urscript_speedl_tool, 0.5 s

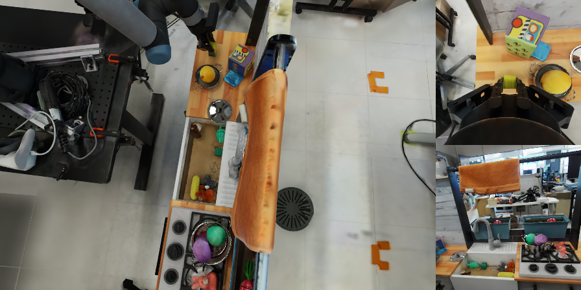R -27 864 587, 35 93 -6, -18 1 -98, 27. Camera 922, 0 98 21, 100 0 0

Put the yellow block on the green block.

speedl(in_tool([-0.001, 0.000, -0.002, 0.00, 0.00, 0.00]), a=5)
rq_move(127)
